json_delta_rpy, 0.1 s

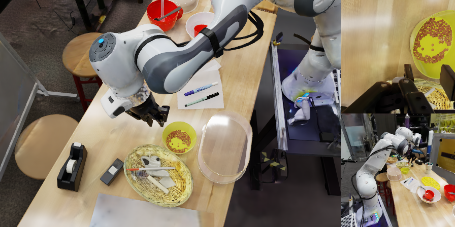R 583 307 135, -29 4 -96, -95 14 29, 35. Camera 521 647 872, 2 -45 -89, -100 -7 1

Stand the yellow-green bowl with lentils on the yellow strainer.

{"arm": {"position": {"x": 0.1, "y": -0.1, "z": -0.4}}}
